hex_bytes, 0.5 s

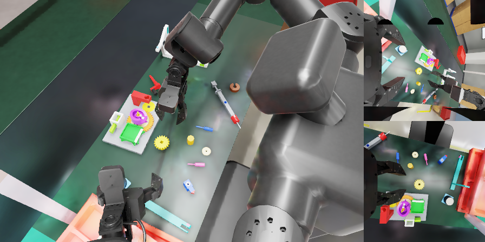R -42 769 482, -10 99 -11, -96 -7 26, 52. L -139 695 239, -8 71 70, 99 0 12, 108. Camera 886, 0 85 52, 100 0 0

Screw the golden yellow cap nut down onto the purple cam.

8605CA8B88BF74A3DF87B800800800800800800008
